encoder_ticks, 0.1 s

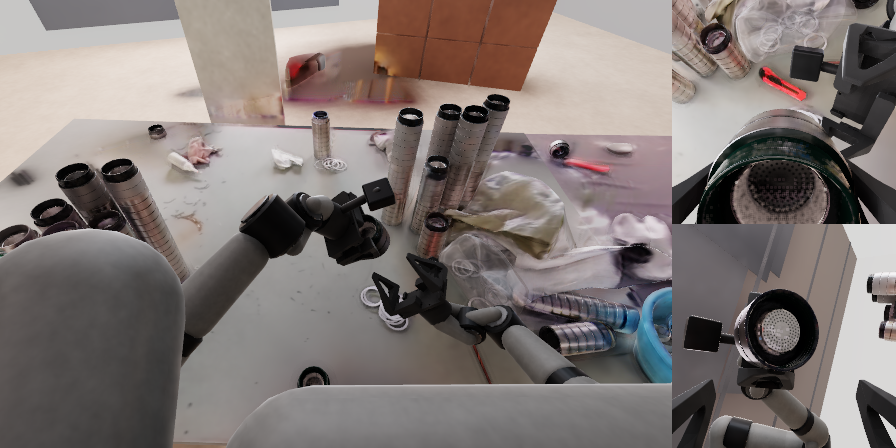R joints 4 21 -13 -72 71 58 -85, 438 -47 259, 36 71 61, 8 62 -78, 87. L joints -3 37 -27 -138 -19 48 -59, 470 2 310, 25 -64 -73, -97 -21 -15, 67. Torso joints 720. Base. Camera 64 62 771, 69 0 -72, 0 -100 0
2091,2289,1896,1232,2854,2710,1081,87,2016,2464,1740,483,1835,2597,1376,67,720,0,0,2048

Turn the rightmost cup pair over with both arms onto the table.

2118,2354,1920,1159,2854,2686,1116,88,2007,2474,1689,483,1830,2627,1415,50,720,0,0,2048
